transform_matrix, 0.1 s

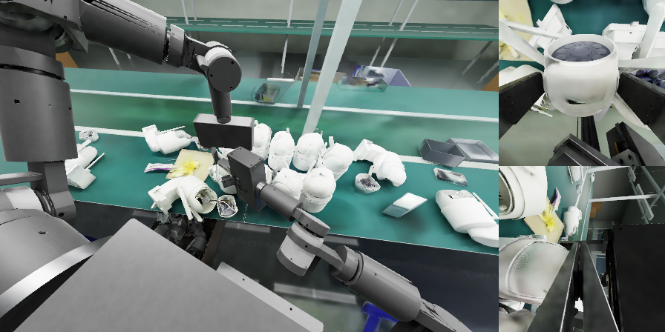R 420 264 212, 33 92 -20, 7 19 98, 0. L 465 271 176, 1 -1 -100, 31 -95 2, 85. Base. Head 27 48. Camera 144 34 586, 60 31 -74, 46 -89 0
right matrix: -0.942 0.070 0.329 0.420 0.336 0.192 0.922 0.264 0.001 0.979 -0.205 0.212; gripper: 0.000
left matrix: 0.950 0.312 0.014 0.465 0.313 -0.950 -0.013 0.271 0.009 0.017 -1.000 0.176; gripper: 0.085
base: 0.000 0.000 0.000
head: 0.472 0.835

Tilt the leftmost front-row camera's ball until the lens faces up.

right matrix: -0.941 0.073 0.329 0.421 0.337 0.192 0.922 0.264 0.004 0.979 -0.205 0.211
left gripper: 0.044
base: 0.000 0.000 0.001
